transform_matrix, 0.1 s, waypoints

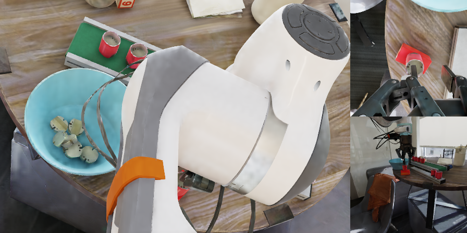R 516 -265 82, -1 1 -100, 92 -38 -1, 41. Camera 298 0 711, 40 -34 -85, -14 -94 31
matrix: 0.380 0.925 -0.008 0.516 0.925 -0.380 0.007 -0.265 0.004 -0.010 -1.000 0.082; gripper: 0.041

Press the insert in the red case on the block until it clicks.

matrix: 0.379 0.926 -0.002 0.521 0.926 -0.379 0.000 -0.265 -0.001 -0.002 -1.000 0.078
